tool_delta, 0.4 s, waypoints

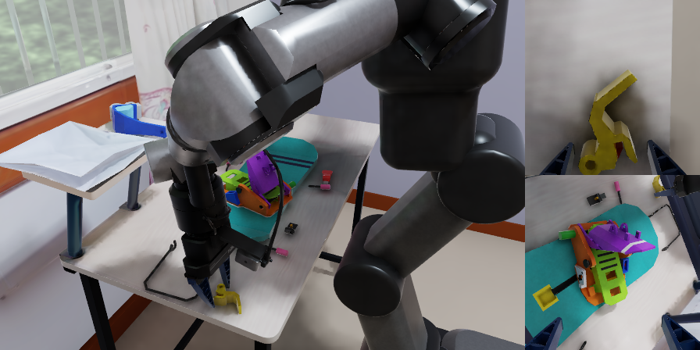R 48 329 1075, -18 72 -67, -65 -60 -47, 69. L -83 582 584, 16 98 -8, -44 -1 -90, 50. Camera 601, 0 50 87, 100 0 0

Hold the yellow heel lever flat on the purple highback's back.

R500500500500500500499 L500499501500500500450
